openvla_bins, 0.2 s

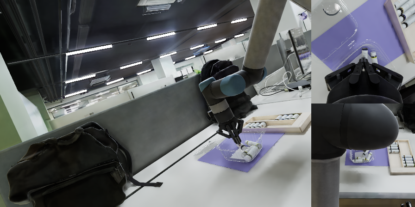R 365 164 746, 48 88 4, 88 -48 -9, 1. Camera 381, -37 -93 -5

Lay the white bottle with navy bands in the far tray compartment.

130 128 128 129 127 130 1
